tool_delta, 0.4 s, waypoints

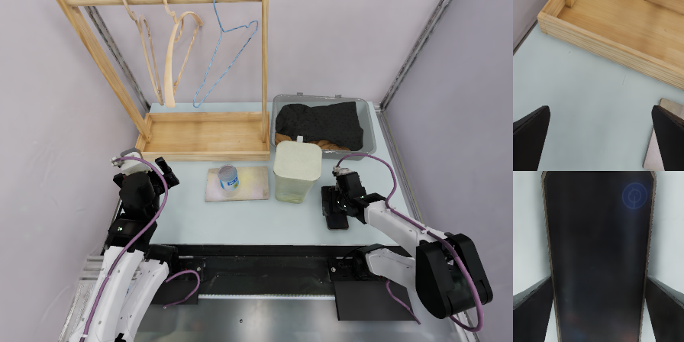R 274 836 333, -1 88 48, 100 0 3, 76. L -330 634 370, -32 29 90, 92 -13 37, 88. Camera 855, -2 86 51, 100 2 0

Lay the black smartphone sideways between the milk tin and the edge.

R516520420525500456485 L500500500
